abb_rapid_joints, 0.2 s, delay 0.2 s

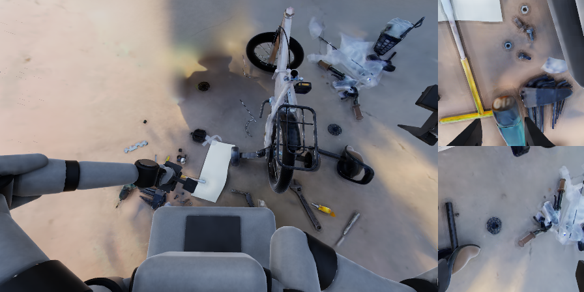R joints 41 79 92 -105 22 12 -83, 380 -531 532, 69 11 -71, 68 -44 59, 89. L joints -84 50 -114 -118 9 32 -35, 279 157 205, 1 1 -100, -93 38 0, 28. Camera 89 -34 933, 43 1 -90, 0 -100 -1
T_ROB_R: MoveAbsJ [41.0,79.0,92.0,-104.6,21.6,11.6,-83.0], vmax, fine, tool0;
T_ROB_R: g_MoveTo 89.3;
T_ROB_L: MoveAbsJ [-84.1,50.3,-113.9,-117.6,8.6,32.4,-34.9], vmax, fine, tool0;
T_ROB_L: g_MoveTo 28.4;

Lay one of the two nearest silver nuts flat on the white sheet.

T_ROB_R: g_MoveTo 89.2;
T_ROB_L: MoveAbsJ [-72.5,45.9,-110.4,-111.3,11.9,37.9,-28.2], vmax, fine, tool0;
T_ROB_L: g_MoveTo 29.8;
